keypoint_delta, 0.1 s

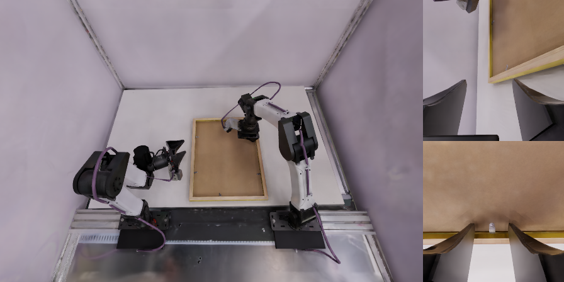R 182 832 518, -8 100 1, -2 -1 100, 44. L -148 762 416, 89 15 44, 1 93 -36, 61. Camera 856, -2 86 51, 100 3 0

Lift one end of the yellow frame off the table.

R500472499502500497502501497 L500500500500504498500496502
